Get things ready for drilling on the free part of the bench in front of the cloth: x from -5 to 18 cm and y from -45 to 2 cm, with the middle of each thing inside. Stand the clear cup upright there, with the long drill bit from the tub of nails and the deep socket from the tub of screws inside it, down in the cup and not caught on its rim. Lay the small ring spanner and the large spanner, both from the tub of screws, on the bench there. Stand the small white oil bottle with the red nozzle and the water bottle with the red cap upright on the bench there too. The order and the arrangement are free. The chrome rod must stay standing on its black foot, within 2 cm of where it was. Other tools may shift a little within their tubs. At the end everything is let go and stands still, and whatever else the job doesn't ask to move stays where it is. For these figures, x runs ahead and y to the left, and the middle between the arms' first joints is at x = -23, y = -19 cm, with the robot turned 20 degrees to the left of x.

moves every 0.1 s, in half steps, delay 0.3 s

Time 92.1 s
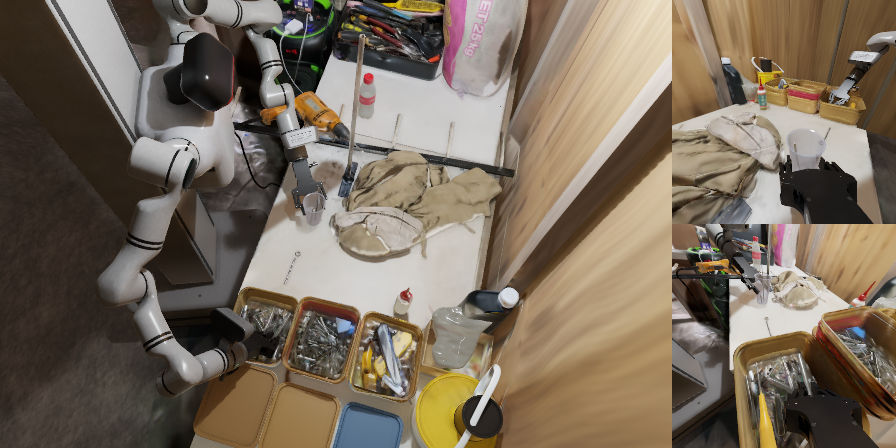C563 R459828334547576544580484443016e394752340 L482822420528547416405500468051e445758533

R498506500500502502494
R498506500498502502494
R498506498
R498506498
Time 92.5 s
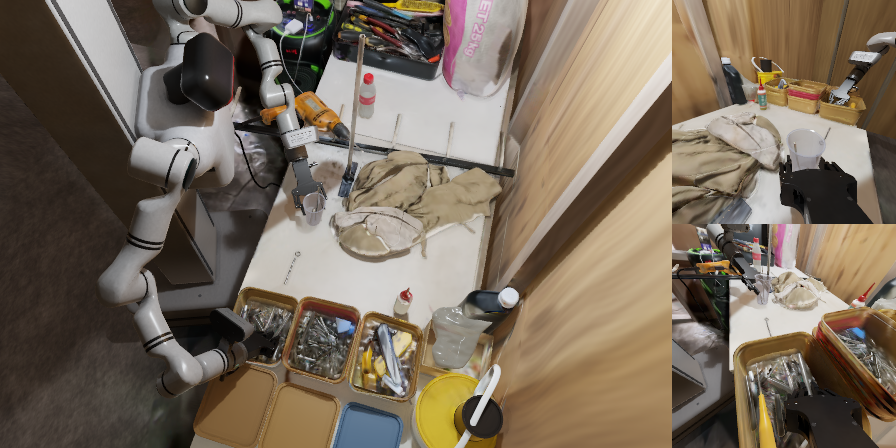C563 R459828334548576545580483443015e394753340 L482822420528547416405500468051e445758533

R498506498
R498506498
R496484494
R494462492
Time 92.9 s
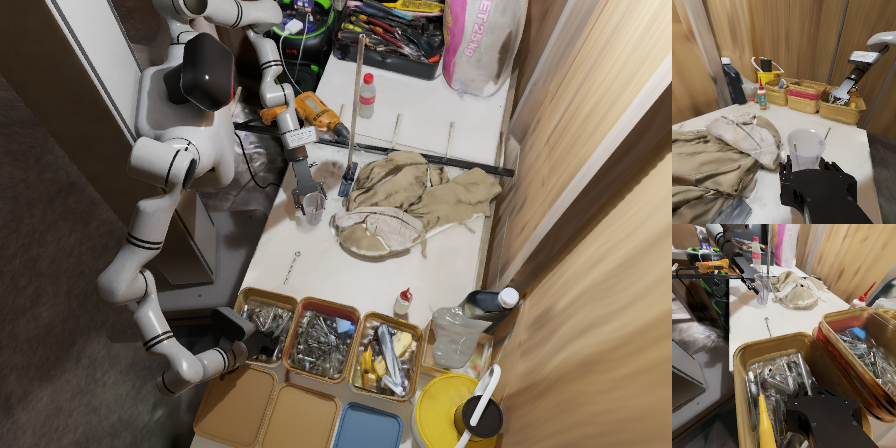C563 R459828334547576544580483443015e393752341 L482822420528547416405500468051e445758533

R494426492502500498490
R496406494506500496490
R512414534504500496490
R529430576504498496490
R537466606502496498490
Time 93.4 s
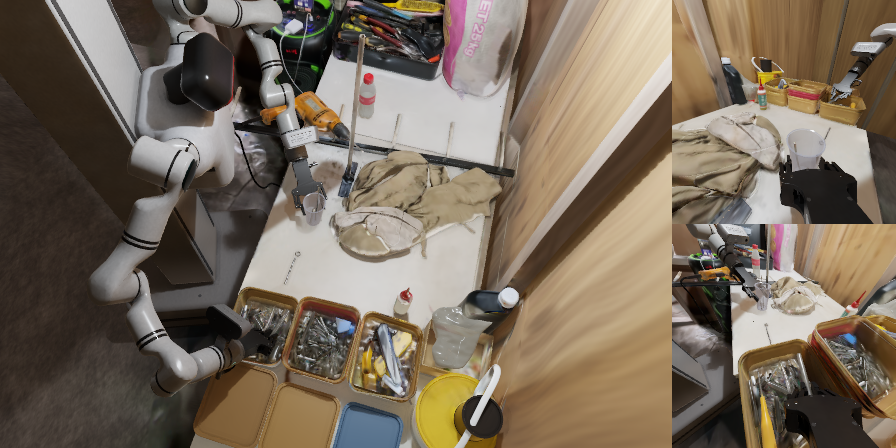C563 R459818333548575545580484442015e390750340 L482822420528547416405500468051e445758533

R541494612496496500490
R541516618494492500490
R543526614494492500490
R545540608496492500490
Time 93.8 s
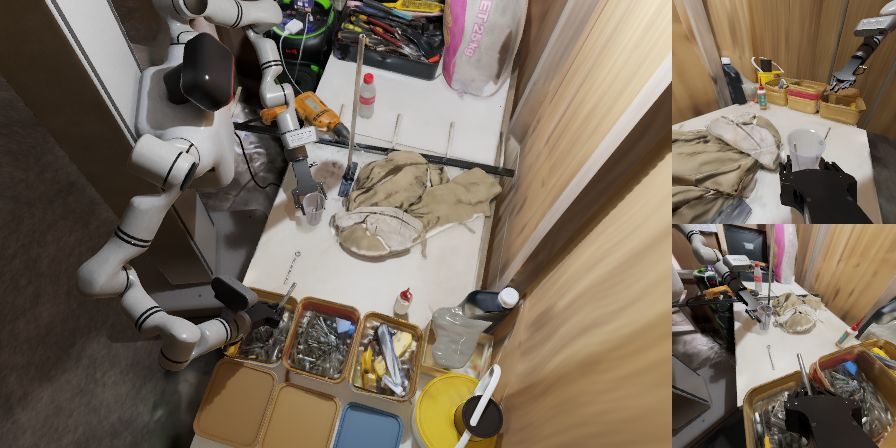C563 R465807349547574547581485443015e386749343 L482822420528547416405500468051e445758533

R547548605496492498490
R543562586500494498490e535560546
R539572574502494498490e533558552
R525566548
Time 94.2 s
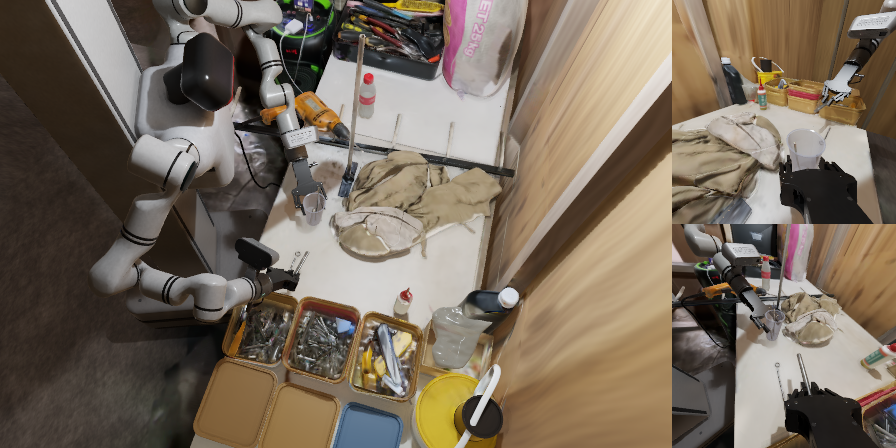C563 R473814372543577547584484448015e387758349 L482822420528547416405500468051e445758533

R516550526
R508538506
R504530504
R502516502
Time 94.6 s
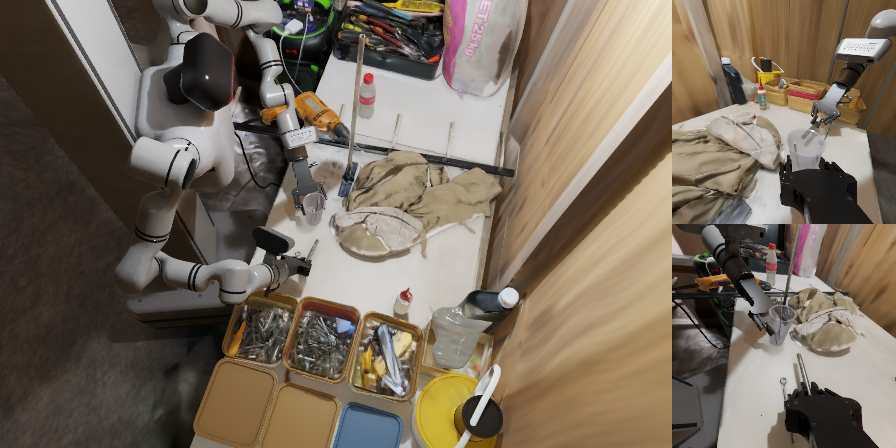C563 R478826385542577548586484451015e393766357 L482822420528547416405500468051e445758533

R502504502
hold
hold
R502498500500500498540
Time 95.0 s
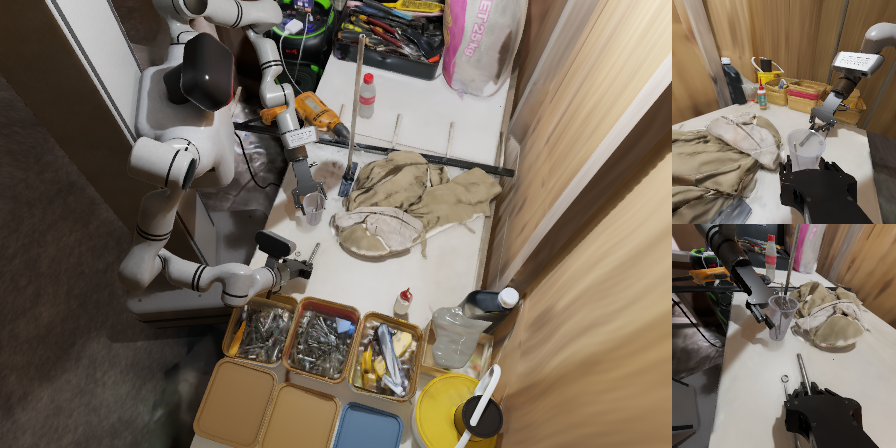C563 R479833385542577548586484451015e394768359 L482822420528547416405500468051e445758533

R502498500500500498540
R502500500502500498532
R498502500500500500512
R496504498
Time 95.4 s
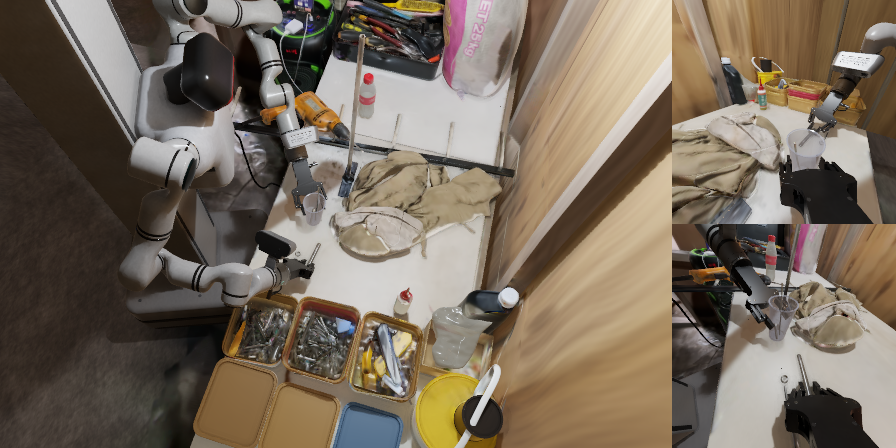C563 R479833385542577548586484451022e394768359 L482822420528547416405500468051e445758533

R494504498
R494504500
R494504500
R500482496500504502500
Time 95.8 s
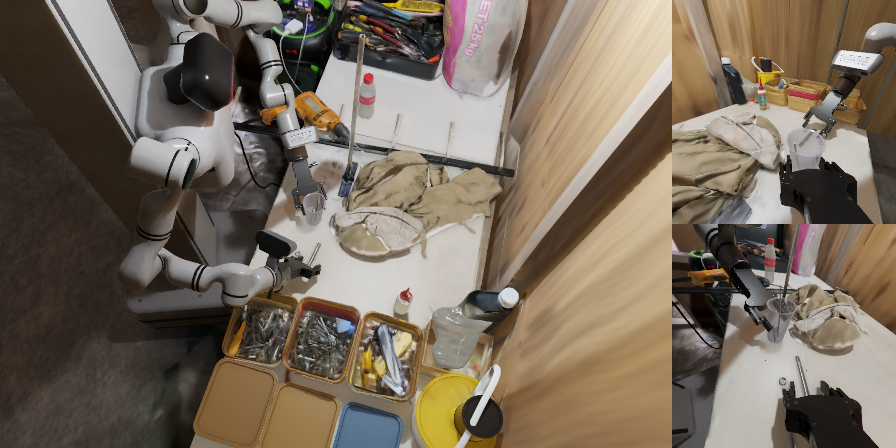C563 R480832385544576549585483451053e393768359 L482822420528547416405500468051e445758533

R506458492502510500500
R544444474506528494500
R574446461510544494500
R598446455512550492500
R606448455512552490500
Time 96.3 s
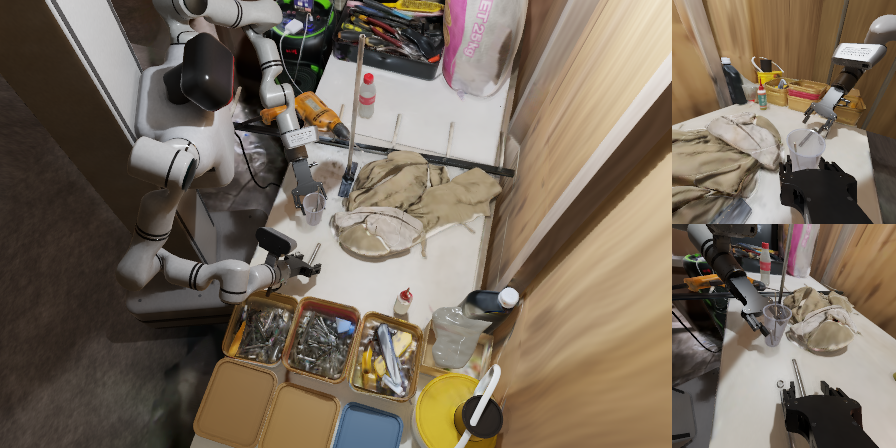C563 R481827384546575547582484444053e393768359 L482822420528547416405500468051e445758533

R609450453512554490500
R609450453512554490500
R605454451512552490500
R599460447512552490500e558516517
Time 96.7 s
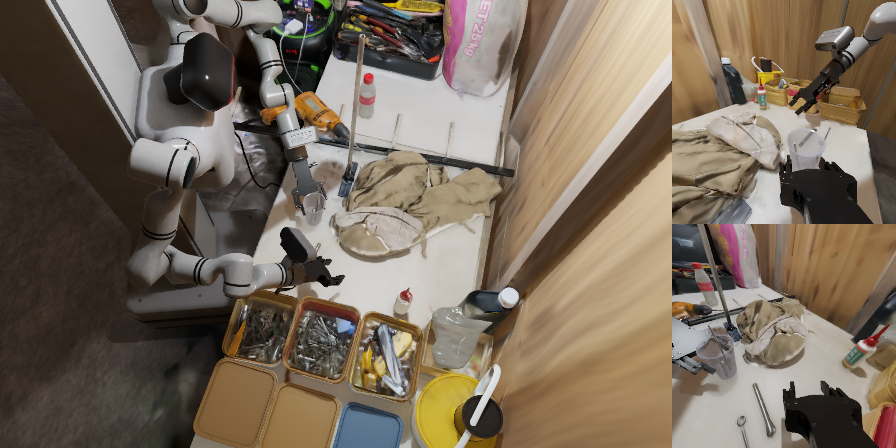C563 R497818375562571534558488420053e397771362 L482822420528547416405500468051e445758533

R583472447510546490500e548510511
R571480447508538490500
R550490463506528494500
R536490476504518496500
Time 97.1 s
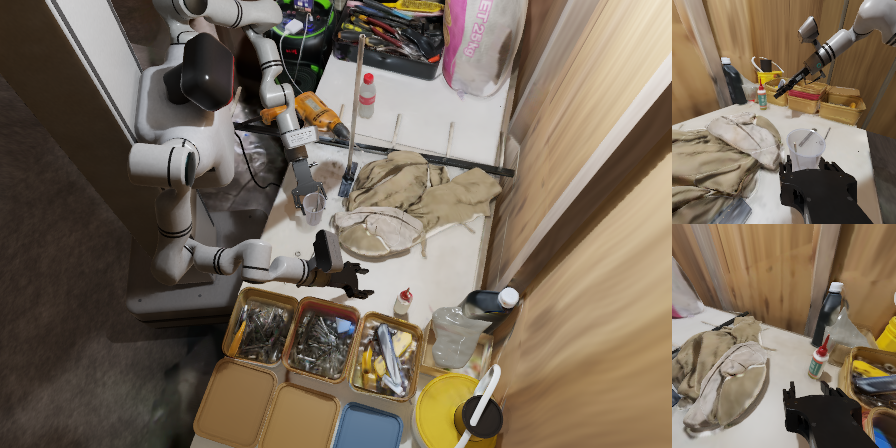C563 R520810362576564510516496401053e410775367 L482822420528547416405500468051e445758533

R518494490502508498500e508496486
R508494496e496494482
R500496496
R500498496
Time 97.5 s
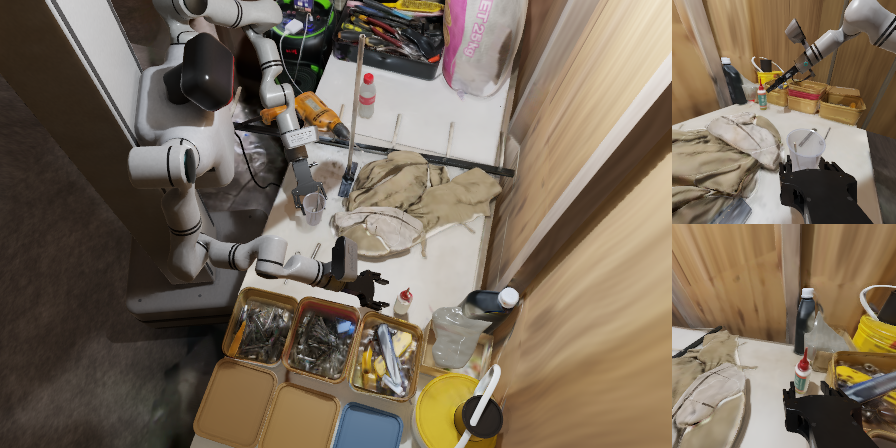C563 R529808356579562499498500400053e416777369 L482822420528547416405500468051e445758533

hold
hold
hold
hold
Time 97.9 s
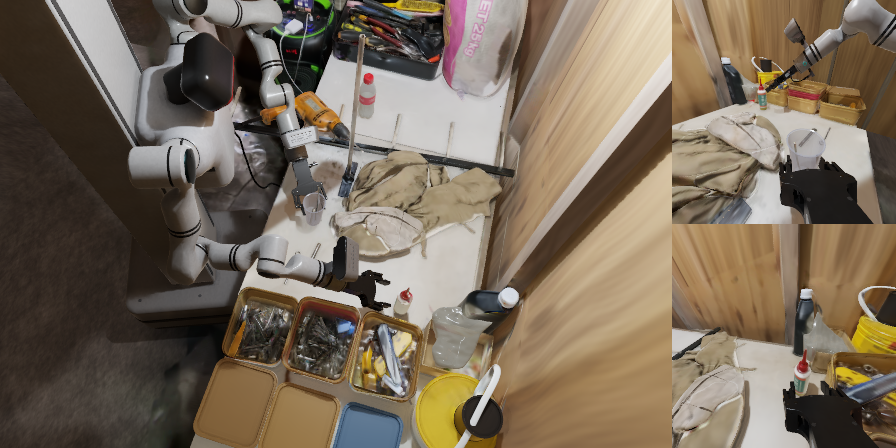C563 R529808355579562498498500400053e416776367 L482822420528547416405500468051e445758533

R518512500
R536528500
R544530504
R544526504e526492482
R540524502e522490476
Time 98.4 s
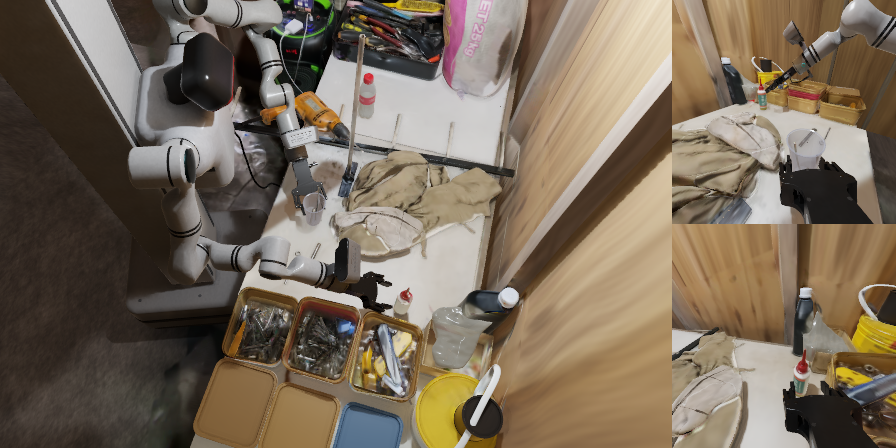C563 R531810354579562498497500400053e418776367 L482822420528547416405500468051e445758533

R534520494
R520508500
R510500504
R504498502
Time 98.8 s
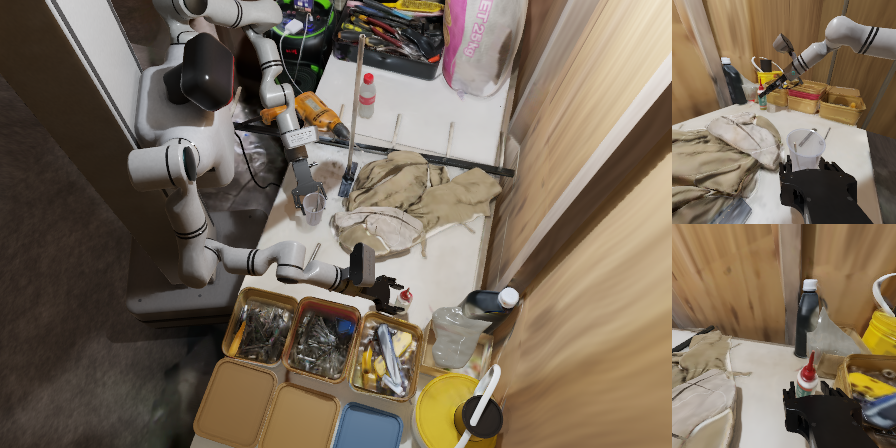C563 R539816355579562498497500400053e423775365 L482822420528547416405500468051e445758533

hold
hold
R502498502500500498492
R502498502500500498492
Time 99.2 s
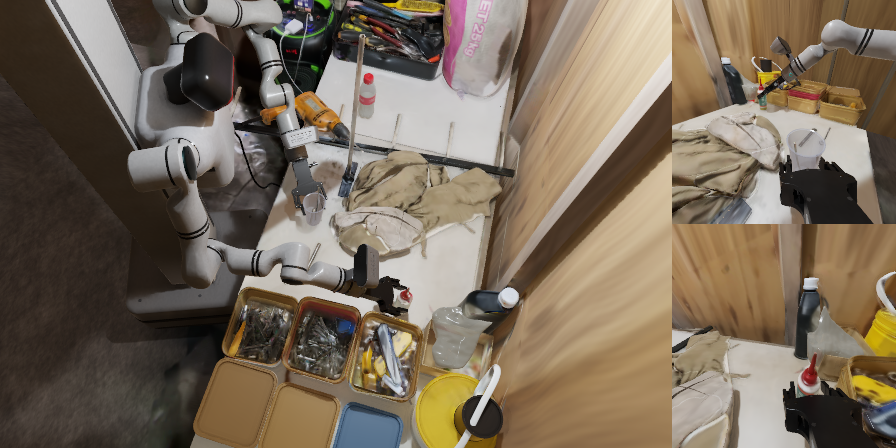C563 R541817355579562498497500400053e424775364 L482822420528547416405500468051e445758533

R500500502500500500484
R498502500500500500484
R498502500500500500484
R500500500500500500484
R500500500500500500492
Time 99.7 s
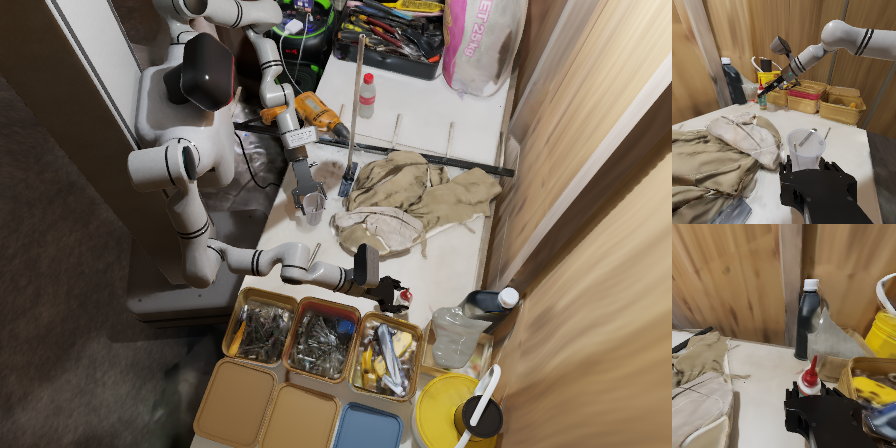C563 R541817355579561498497500400043e424775365 L482822420528547416405500468051e445758533

R500500500502500500492
R490478506500496500492
R482456508500492500490
R446460527500478500490
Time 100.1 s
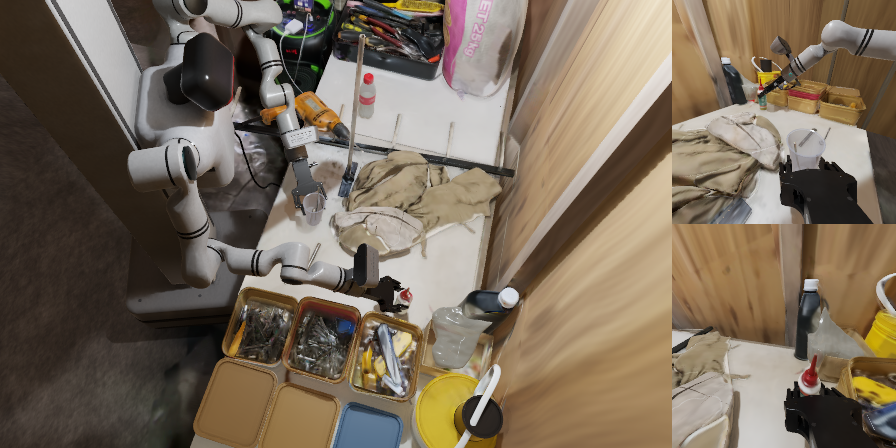C563 R541817355579561498498500400038e424774364 L482822420528547416405500468051e445758533

R411476545500468500490
R387496551500466502490
R385500553500464502490
R383502555502464502490
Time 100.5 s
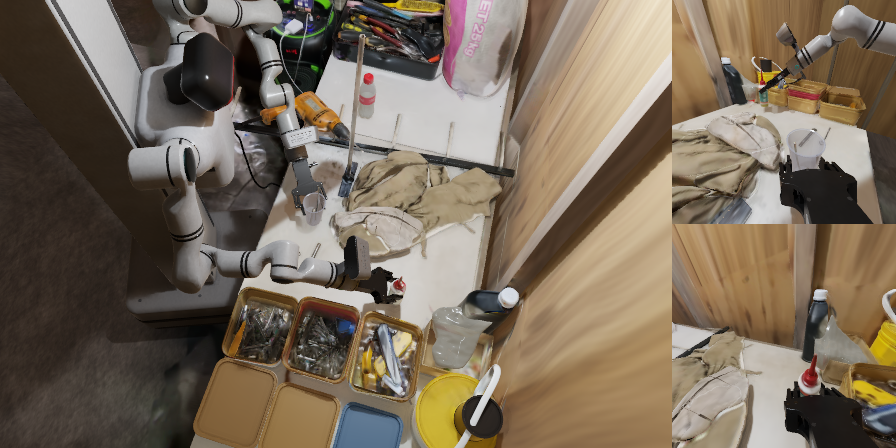C563 R534810361579560508510499400038e417773360 L482822420528547416405500468051e445758533

R385500551502464502490
R393506549502466502490
R402512545502470502490
R434522531502480502490
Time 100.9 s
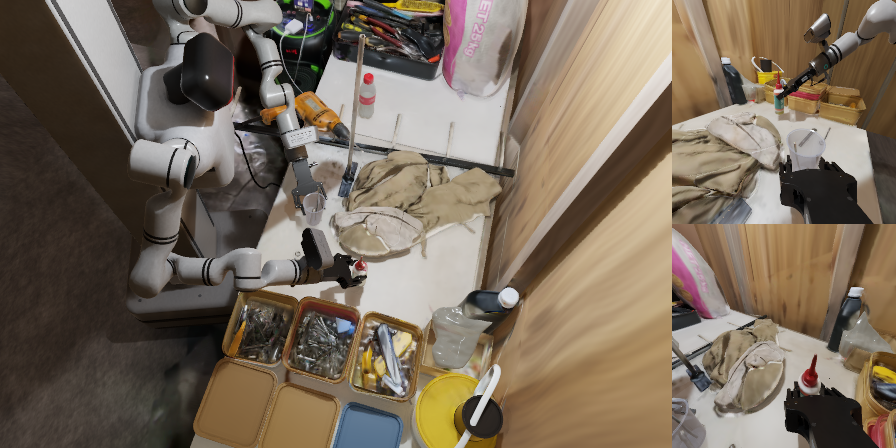C563 R510809373574561529537499407038e398768355 L482822420528547416405500468051e445758533

R464530516502488502490
R486530506
R496526502e500512518
R500514502e500510516
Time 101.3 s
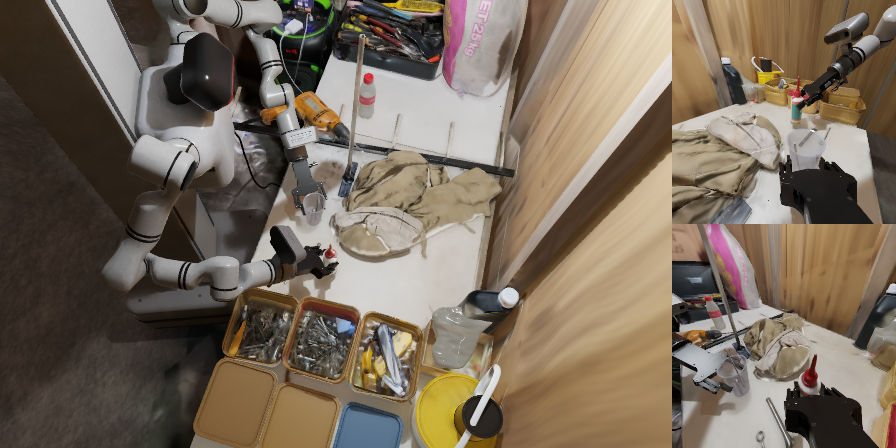C563 R494813381566561543555499416038e387762355 L482822420528547416405500468051e445758533

hold
hold
hold
hold
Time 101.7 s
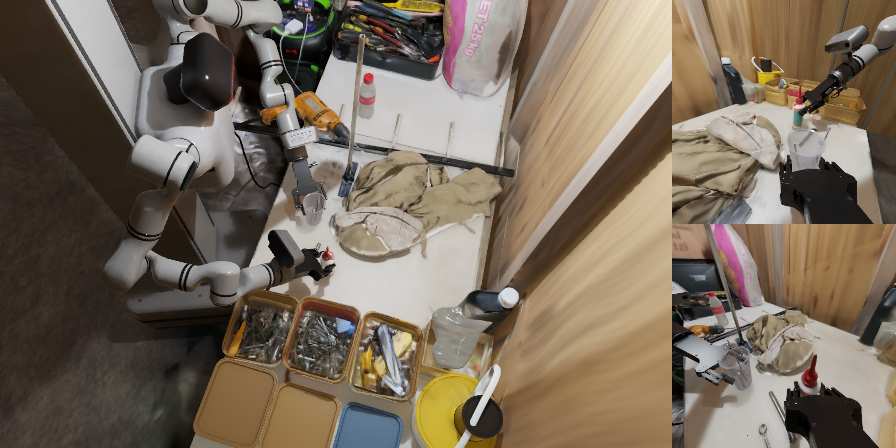C563 R493817382566561544556500417038e387764357 L482822420528547416405500468051e445758533

R500500500500500500519 L500500500500500500514
R500500500500500500519 L500500500500500500513
R502500500500500500514 L500498500500500500510
R502498500
hold
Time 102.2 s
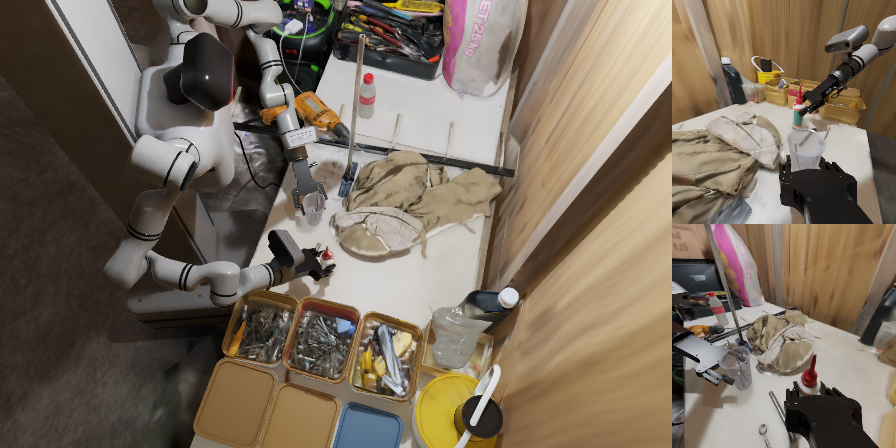C563 R493817382566561544556500417047e387764357 L482822420528547416405500468057e445758533

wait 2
R486488490
R474476482
R458456470496500504500 L492490524506500502500
R452440465496498506500 L483482548512498504500
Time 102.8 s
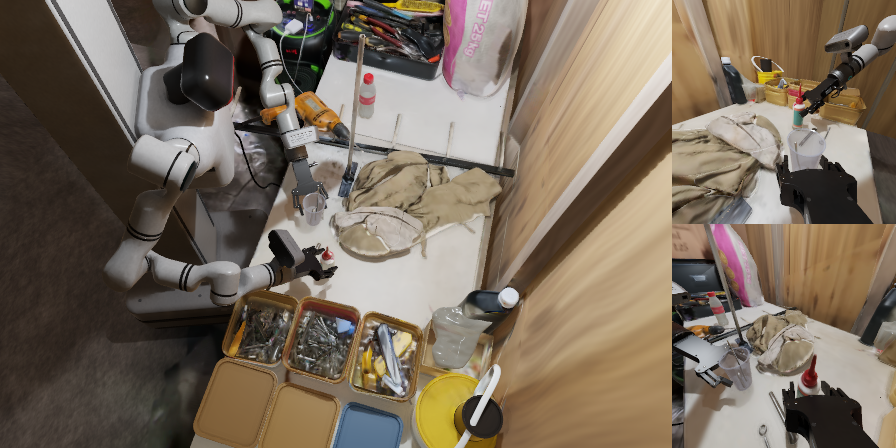C563 R492816382566561544556500417055e387763357 L482822420528547416405500468063e444758534

R454432463492496508500 L485470586524496508500
R458432468492496512500 L483462612536494512500
R470446478492494510500 L499450624538490510500e481442562
R478462482494494508500 L507450626536486510500
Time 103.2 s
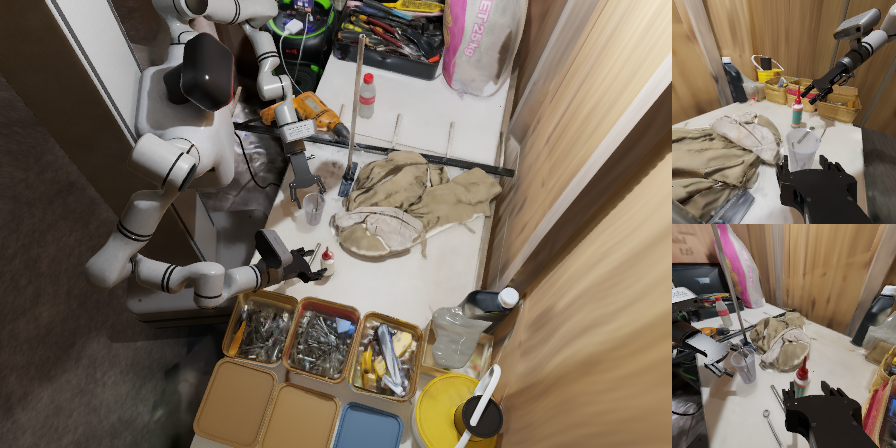C563 R485806376564563543556500417055e382756353 L480818426527553419405499468063e441756539

R486482492 L519446626528484510500
R494496498 L529442622522486506500
L539444624514484504500
L541446622510484502500e451402545
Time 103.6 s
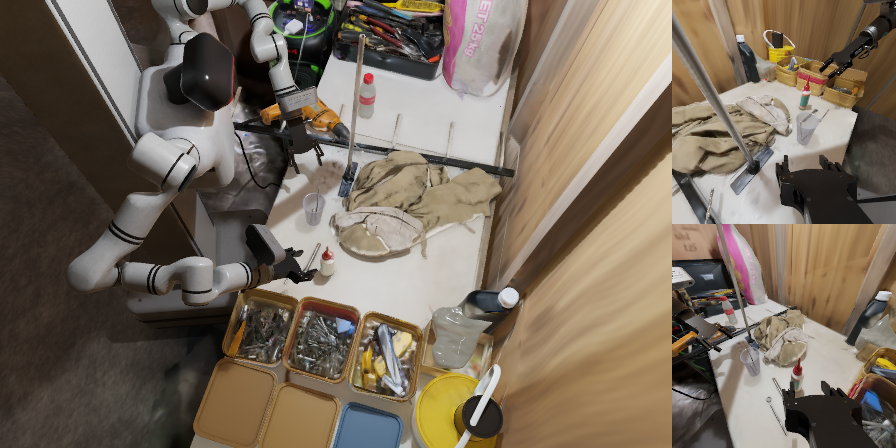C563 R480796371559569542558500419055e380747345 L479807449527572436408499460063e437743551

L549450625506480502500e440422535
L549456625502480504500
L555462623498480502500
L559466621496480502500
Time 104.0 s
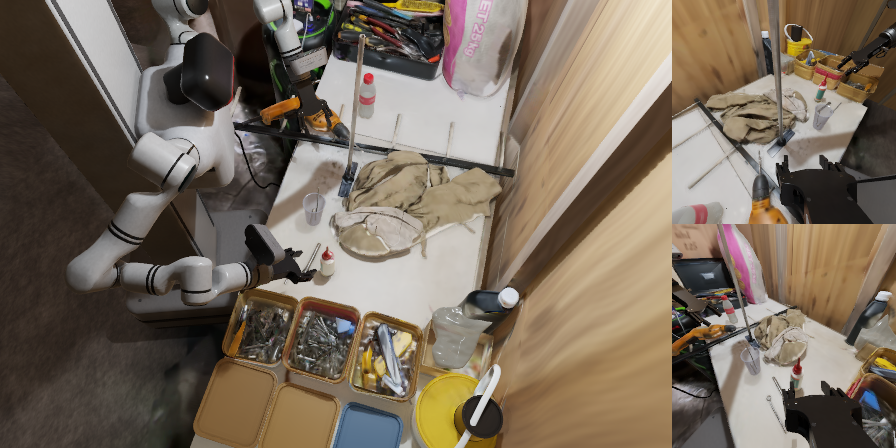C563 R480795371559569542559499419055e380746345 L487795473531578445412501452063e432723561

L563478617496480502500
L569484611494480498500
L569496593494482498500e504540498
L565504579494484500500e520544492
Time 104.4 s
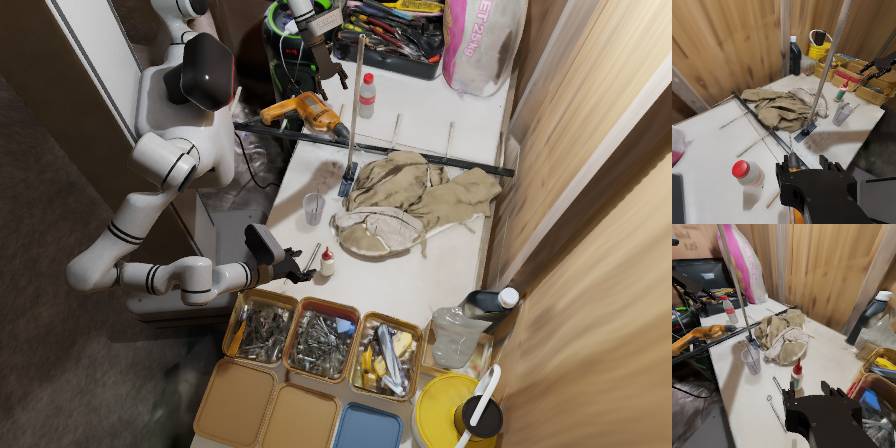C563 R480795371559569542559500419055e380746345 L499787498538577449419501442063e423716564

L547508549496490500500
L536506526496494500500
L518504508
L506502500
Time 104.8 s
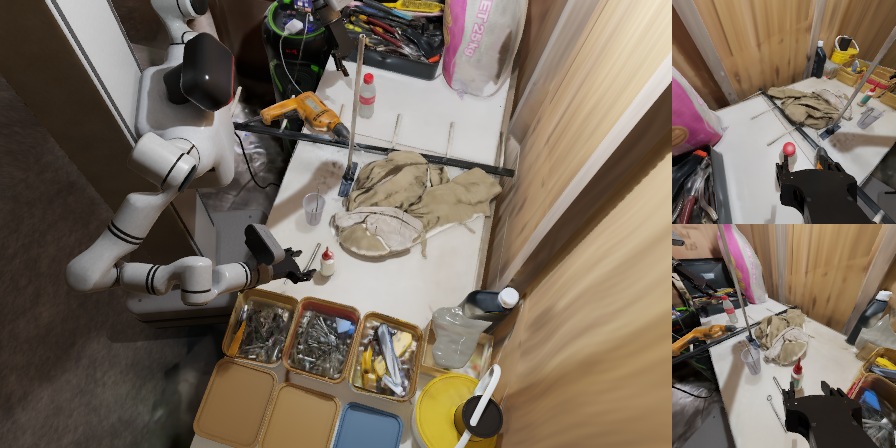C563 R480795371559569542559500419055e380746345 L513786517545575452427501432063e423721564

hold
hold
hold
L510516488500500500480
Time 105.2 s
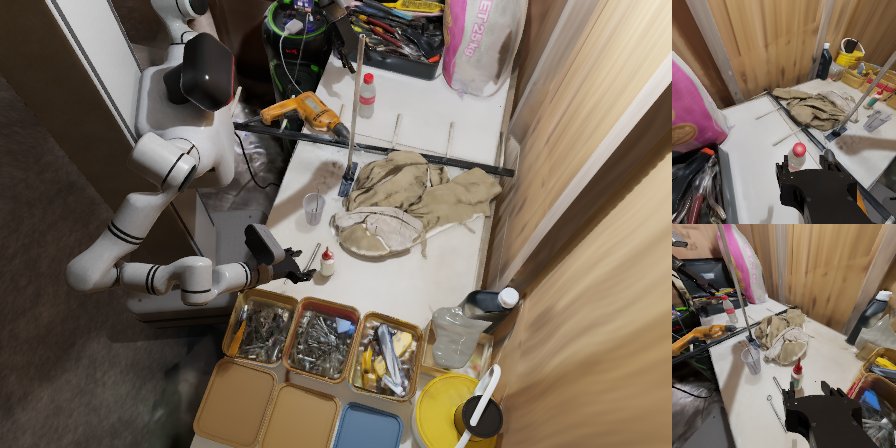C563 R480795371559569542559500419055e380746345 L516787520546575452428500431063e426723563

L518532480500500500480
L520536474500500500486
L522532476
L520530478
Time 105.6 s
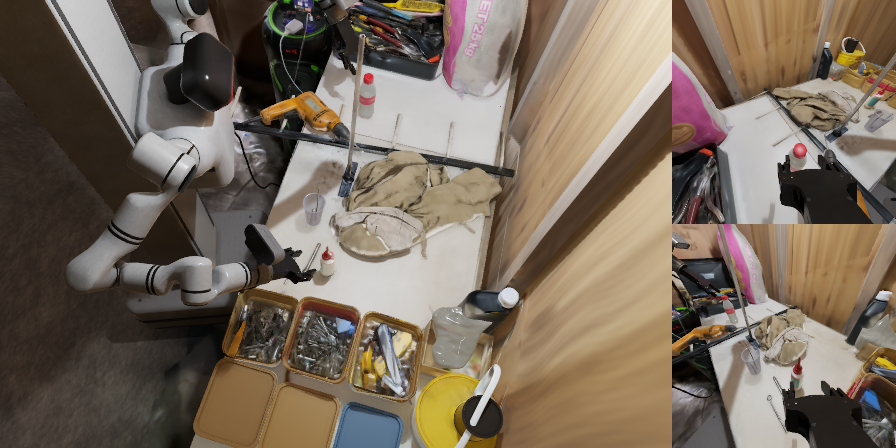C563 R480795371559569542559500419055e380746345 L517788519546575452428500431057e427724563

L520528480
L512516488
L504502494
hold
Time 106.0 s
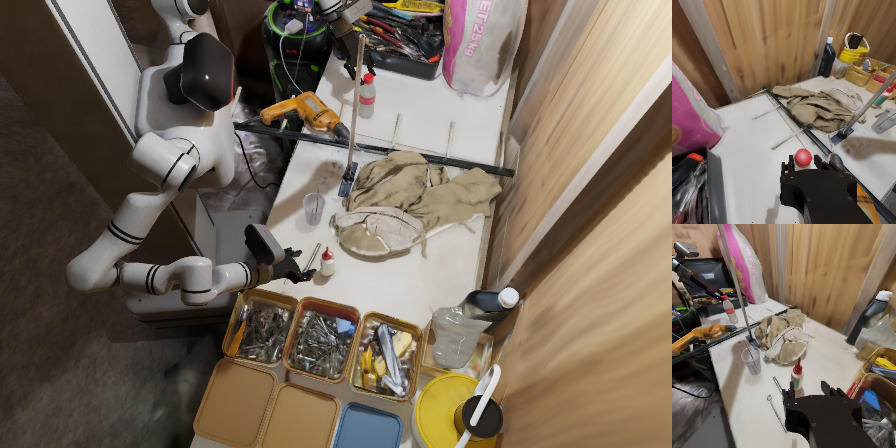C563 R480795371559569542559500419055e380746345 L521796514546575452428500431043e431728560

hold
hold
hold
L502500500500500500492
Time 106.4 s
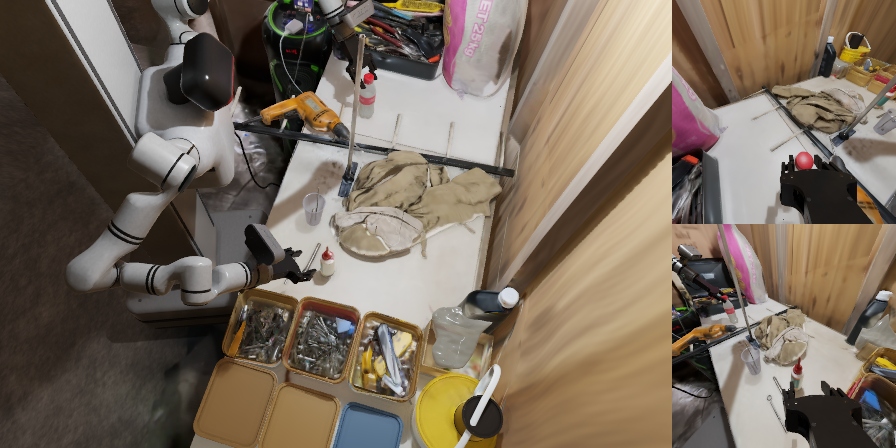C563 R480795371559569542559500419055e380746345 L522797513546575452428500431043e432730560

L500500500500500500492
L500500500500500500484
L500500500500500500484
L500500500500500500484
L500502500500500500484
L500500500500500500492
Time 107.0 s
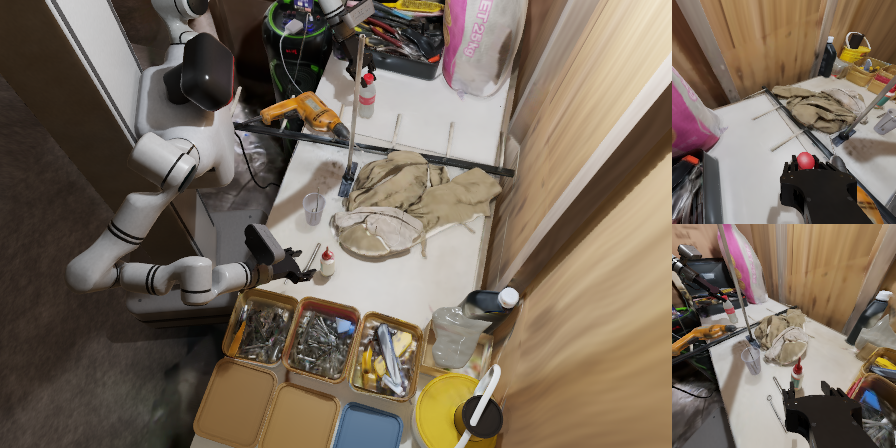C563 R480795371559569542559500419055e380746345 L522797513546575452428500431032e432730560

L500500500500500500492
L500474500500500500492
L498446498
L482416470500508496490
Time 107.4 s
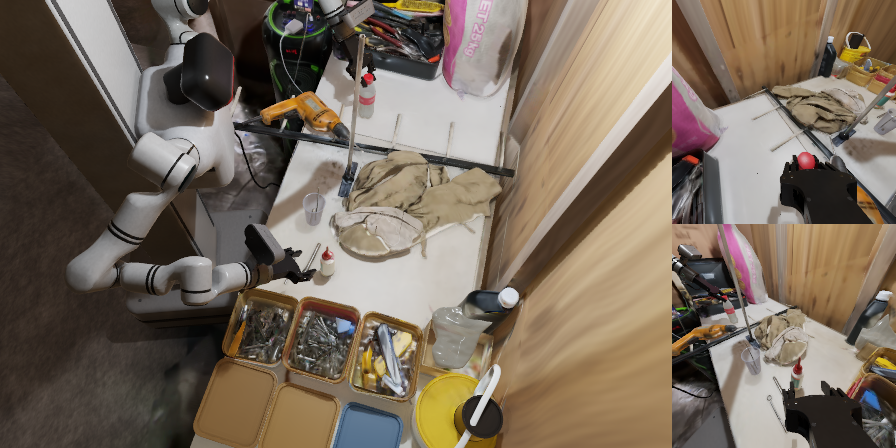C563 R480795371559569542559500419055e380746345 L522797513546575452428500431030e432729560

L463406444502516496490
L443420419502520498490
L435436409502522498490
L427460399500524498490e498484502
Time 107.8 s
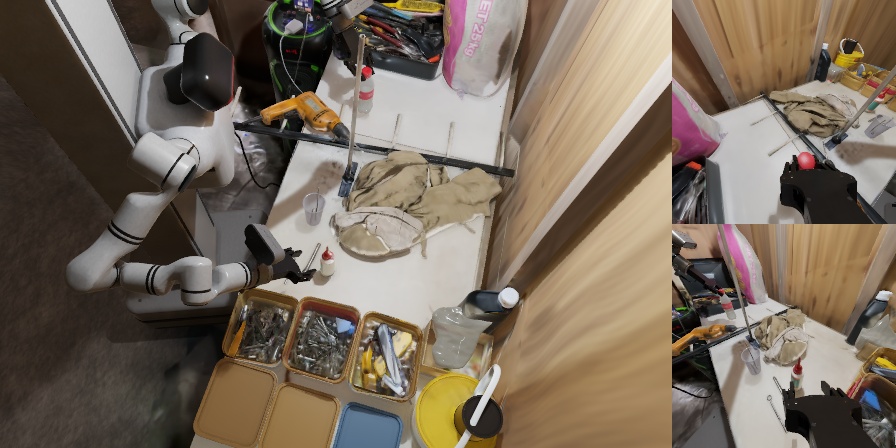C563 R480795371559569542559500419055e380746345 L519786509544575450426500433030e431723561

L427476397500522498490e506496498
L423504393500522500490
L423518391500524498490
L425536393500524498490
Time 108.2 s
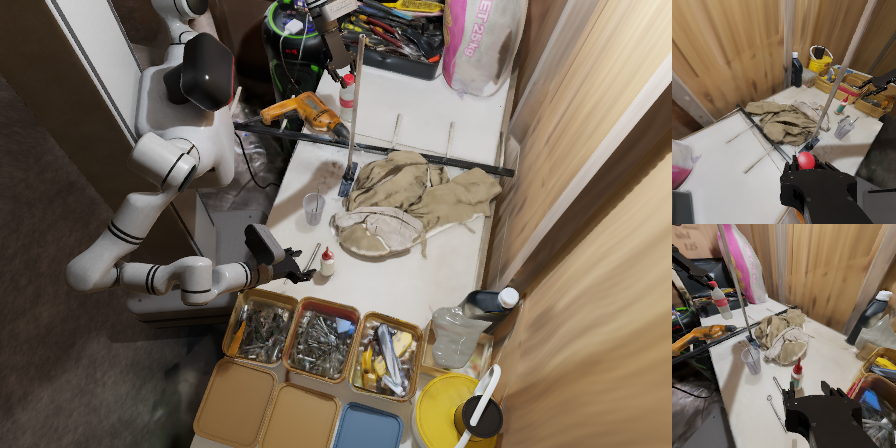C563 R480795371559569542559500419055e380746345 L505775489537575444416500445030e430716562

L429544395500524498490
L439554407498522498490e544564470
L447558415498520498490e536578466
L463556446498512500490
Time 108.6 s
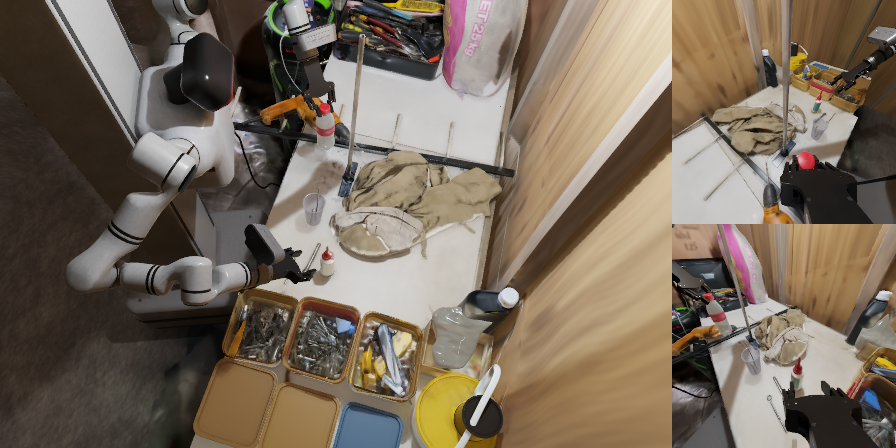C563 R480795371559569542559500419055e380746345 L489781468527575440409500458030e435719560

L478544468498510500490
L496534488
L500528496
L502514498
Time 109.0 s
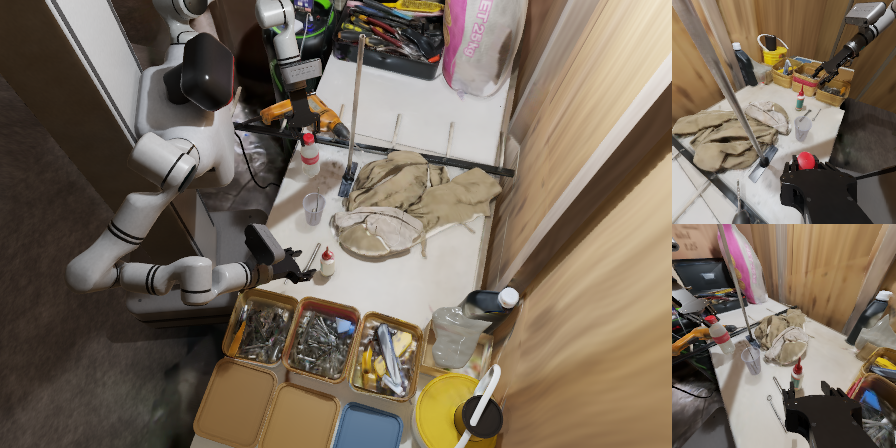C563 R480795371559569542559500419055e380746345 L480791455521575437405500469030e441730555

L500504498
hold
hold
hold
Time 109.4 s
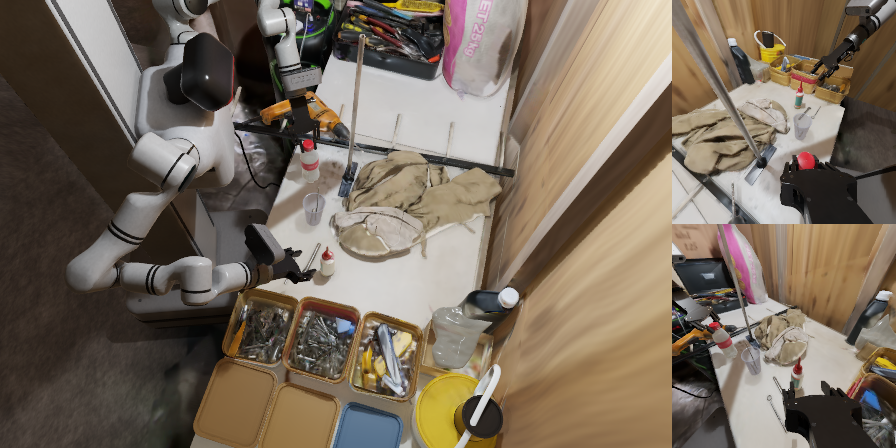C563 R480795371559569542559500419055e380746345 L479797454520575437405500470030e440735554

L500500500500498500522
L500500500500498500522
L498500500500502500517
hold
